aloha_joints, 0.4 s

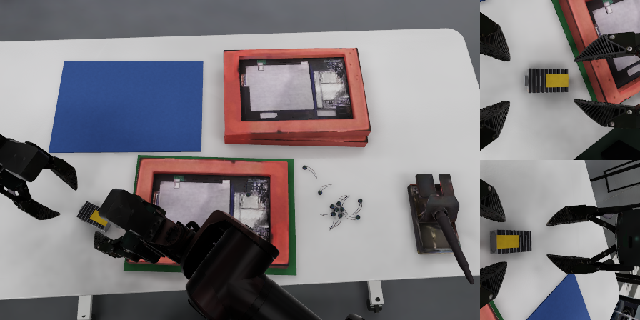R joints -17 -1 52 -98 -1 52 15, 380 234 49, 35 71 -61, 90 -44 0, 54. L joints -40 48 -40 -63 -11 -27 -87, 422 323 37, -18 -36 -92, -90 44 0, 54. Camera 161 -5 859, 39 -2 -92, -1 -100 2
[-0.690, 0.845, -0.703, -1.106, -0.197, -0.465, -1.517, 0.57, -0.302, -0.012, 0.905, -1.718, -0.014, 0.903, 0.263, 0.57]

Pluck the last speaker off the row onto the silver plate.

[-0.672, 0.846, -0.705, -1.138, -0.202, -0.440, -1.503, 0.57, -0.445, -0.007, 1.026, -1.483, -0.233, 0.744, 0.114, 0.57]
